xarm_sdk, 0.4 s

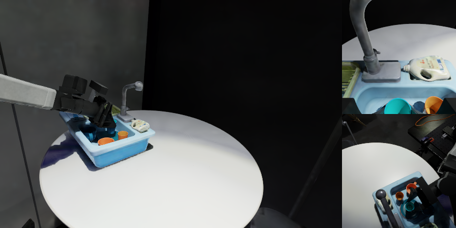R 625 151 107, 90 -21 -39, -24 -97 -3, 38. Camera 193 -361 431, 82 44 -36, 52 -85 13
arm.set_servo_cartesian([625.0, 150.8, 107.3, -175.4, -66.9, -18.2])
arm.set_gripper_position(431)

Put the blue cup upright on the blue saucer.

arm.set_servo_cartesian([623.2, 151.4, 98.7, -177.5, -66.9, -16.9])
arm.set_gripper_position(5)
